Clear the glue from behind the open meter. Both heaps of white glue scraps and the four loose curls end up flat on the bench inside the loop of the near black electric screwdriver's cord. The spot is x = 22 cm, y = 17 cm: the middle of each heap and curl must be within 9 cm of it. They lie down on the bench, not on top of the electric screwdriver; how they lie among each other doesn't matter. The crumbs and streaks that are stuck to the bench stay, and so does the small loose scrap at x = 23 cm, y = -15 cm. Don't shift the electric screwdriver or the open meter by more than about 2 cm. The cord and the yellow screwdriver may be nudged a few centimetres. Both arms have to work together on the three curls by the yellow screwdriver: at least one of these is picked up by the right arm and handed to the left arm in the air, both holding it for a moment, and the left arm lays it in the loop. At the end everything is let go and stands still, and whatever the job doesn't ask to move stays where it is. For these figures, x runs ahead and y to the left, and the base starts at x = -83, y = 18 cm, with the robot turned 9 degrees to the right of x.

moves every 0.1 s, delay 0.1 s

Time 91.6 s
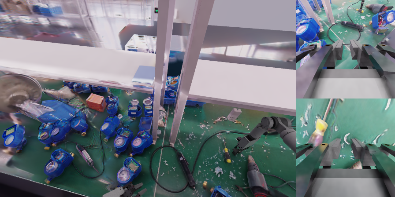C545 R649734355501600500594499533027e654620284 L491694295561564547561500421017e362635264 E500545

R500502500
hold
hold
hold
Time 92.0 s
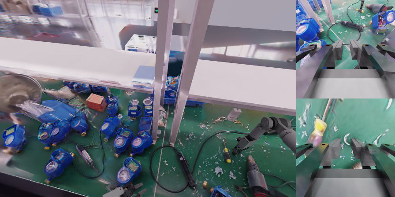C545 R649735355501600500594499533027e654620285 L491694295561564547561500421017e362635264 E500545

hold
R500500501500500500495
R500500500500500500495
R500500500500500500493
R500500500500500500493
R500500500500500500493
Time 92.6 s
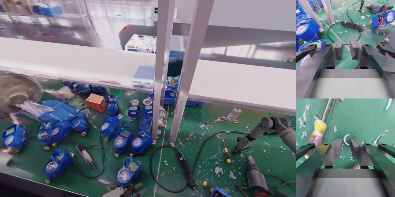C545 R649735355501600500594499533019e654620285 L491694295561564547561500421017e362635264 E500545

R500501500500500500493
R500500501500500500494
R500500500500500500494
R500500500500500500495
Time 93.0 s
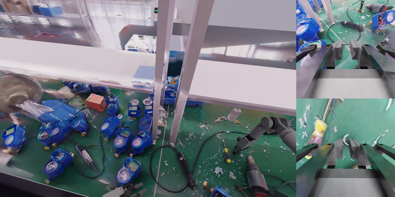C545 R649735356501600500594499533014e653620285 L491694295561564547561500421017e362635264 E500545

R500500500500500500507
hold
R500501500500500500508
hold
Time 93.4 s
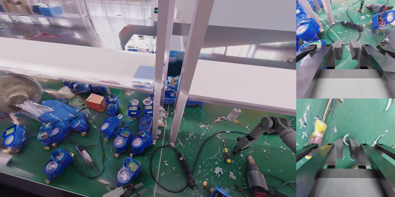C545 R649735356501600500594499533014e653620285 L491694295561564547561500421017e362635264 E500545

hold
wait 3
R500499500
R500497500
R499492500
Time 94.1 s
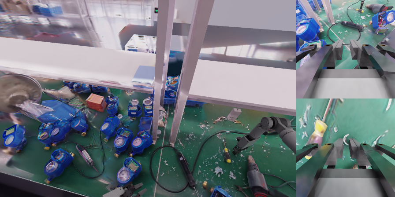C545 R649735356500600501594499534014e654620285 L491694295561564547561500421017e362635264 E500545

R498489499
R497486498
R495483497
R486484496
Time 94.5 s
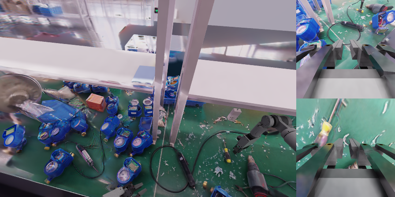C545 R647730355501600500594499534014e655620283 L491694295561564547561500421017e362635264 E500545

R479486495
R472493493
R466499492
R464500492
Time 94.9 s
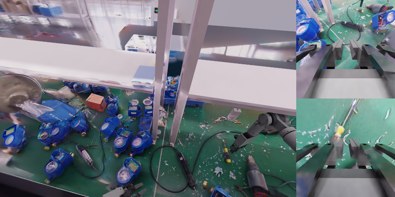C545 R637725354501600501594499533014e655620281 L491694295561564547561500421017e362635264 E500545

R463501492
R463502491
R463502491
R464502490
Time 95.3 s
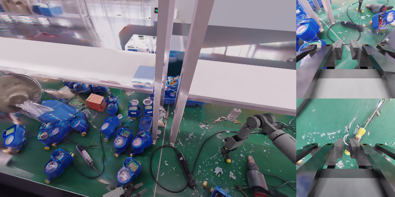C545 R622725349501600501594499533014e649625280 L491694295561564547561500421017e362635264 E500545

R463503490
R463503490
R464503490
R467503491e478511496
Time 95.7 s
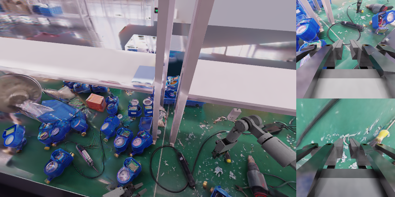C545 R606727345501600501594499533014e642629280 L491694295561564547561500421017e362635264 E500545

R470503491e479510496
R474502492
R479502494
R484501496
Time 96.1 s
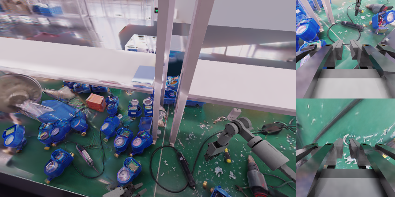C545 R594728342501600501594499533014e634632279 L491694295561564547561500421017e362635264 E500545

R486501496
R493501498
hold
hold
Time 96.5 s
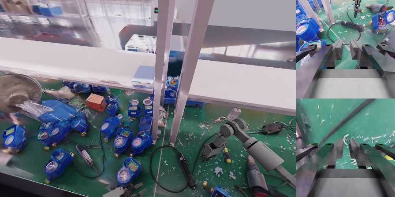C545 R589728341500600500594500533014e631634279 L491694295561564547561500421017e362635264 E500545

hold
R495498500
R489496500
R482493501
R477492501
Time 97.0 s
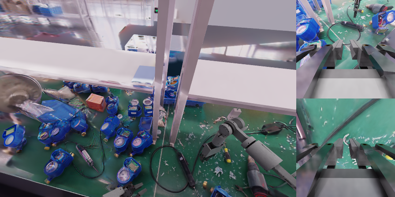C545 R586727341501600500594499533014e629634280 L491694295561564547561500421017e362635264 E500545

R471490502500501501500
R467488502
R461488502
R458489501
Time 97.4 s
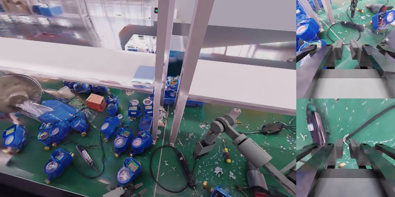C545 R573723342500600500595500532014e621635283 L491694295561564547561500421017e362635264 E500545

R456492501
R456496500
R455498500500501500500
R455499499
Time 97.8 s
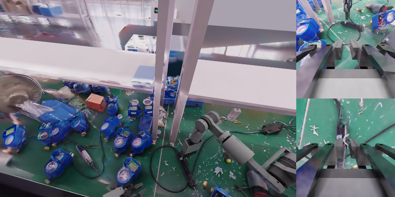C545 R554720342500600501595500532014e607635287 L491694295561564547561500421017e362635264 E500545

R462506499
R468512497
R482517496
R493520496
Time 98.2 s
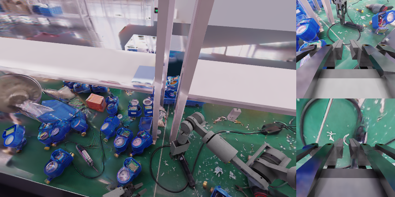C545 R539723341500600500595500531014e595634289 L491694295561564547561500421017e362635264 E500545

R498518497e492502493
R498516497500501500500e493502494
R499513497
R500510498
